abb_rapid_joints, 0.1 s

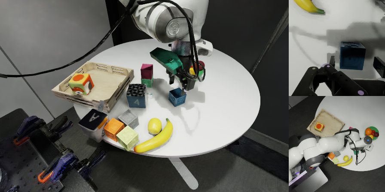R joints -9 44 -12 -93 11 134 -2, 645 -234 84, -2 0 -100, 40 91 0, 78. Camera 207 -415 478, 56 46 -69, 61 -79 -3
MoveAbsJ [-9.4,44.2,-12.2,-92.7,11.4,134.3,-1.8], vmax, fine, tool0;
g_MoveTo 77.8;

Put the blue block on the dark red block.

MoveAbsJ [-10.0,47.4,-12.0,-89.4,12.5,134.7,-0.4], vmax, fine, tool0;
g_MoveTo 78.1;
